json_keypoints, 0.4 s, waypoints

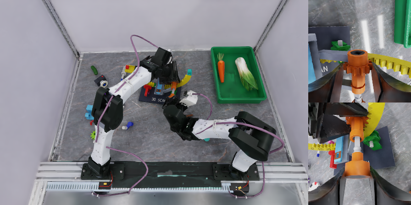R 315 -22 128, 97 -3 -23, -15 -83 -53, 36. L 420 -38 135, 43 -49 -76, -15 -87 48, 46. Camera -149 24 948, 48 4 -88, 1 -100 -4
{"right": {"points": [198.7, -18.7, 155.5, 319.7, 0.8, 142.9, 311.3, -45.7, 113.3]}, "left": {"points": [368.3, 20.7, 226.1, 414.8, -66.8, 150.9, 424.6, -10.1, 119.5]}}

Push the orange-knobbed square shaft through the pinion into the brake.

{"right": {"points": [202.5, -17.2, 156.8, 323.0, -2.0, 141.6, 315.3, -42.7, 116.6]}, "left": {"points": [368.3, 20.7, 226.1, 415.9, -60.6, 147.4, 423.5, -16.4, 123.0]}}
